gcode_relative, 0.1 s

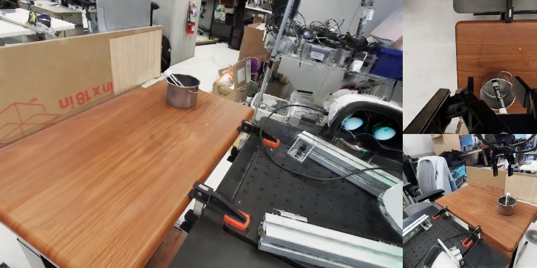R 460 -162 245, -5 -14 -99, -2 99 -14, 53. Camera 254 402 315, 32 -76 -56, -87 -47 15

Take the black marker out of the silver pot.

G91 G1 X10.7 Y2.9 Z-9.3 A0.6 B-0.1 C1.9 S52.9
